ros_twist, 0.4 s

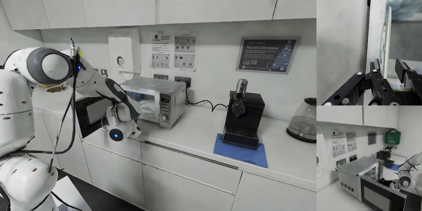R 632 203 65, 81 54 -25, 21 13 97, 31. Camera 38 -539 580, 67 61 -42, 67 -74 -1

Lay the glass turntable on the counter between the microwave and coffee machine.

twist: {linear: {x: 0.002, y: 0.000, z: -0.003}, angular: {x: 0.01, y: 0.00, z: -0.01}}
gripper: {position: 0.032}
